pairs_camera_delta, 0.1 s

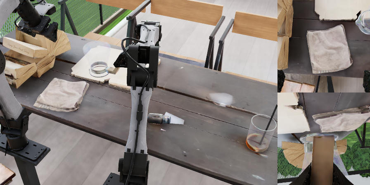R -86 -118 1312, -76 36 55, -34 50 -80, 22. L -355 -211 1210, 16 45 88, 92 26 -30, 94. Camera 877, 0 -79 -62

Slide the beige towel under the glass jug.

R: position x=-31 y=+5 z=-4 rotation rx=-0.5 ry=-2.7 rz=-2.1 grip=-22 | L: position x=+3 y=-3 z=-23 rotation rx=+1.5 ry=+2.7 rz=+0.4
